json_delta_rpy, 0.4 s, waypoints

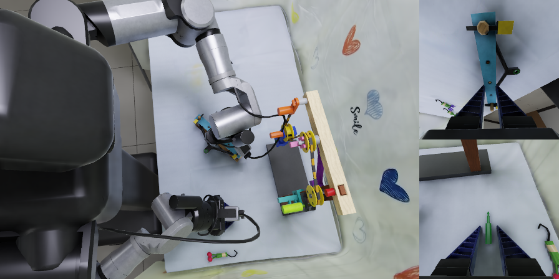R 327 -181 13, 67 -5 -74, -7 -100 1, 38. L 307 105 73, -12 15 -98, -79 -61 0, 26. Camera 254 -169 970, 3 27 -96, 99 -12 0

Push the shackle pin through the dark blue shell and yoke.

{"right": {"position": {"x": 0.0, "y": 0.2, "z": 0.2}, "rotation": {"roll": -0.1, "pitch": 0.0, "yaw": 0.2}, "grip": 0.00}, "left": {"position": {"x": -0.1, "y": -0.1, "z": 0.0}, "rotation": {"roll": 0.0, "pitch": 0.1, "yaw": -0.1}, "grip": 0.11}}
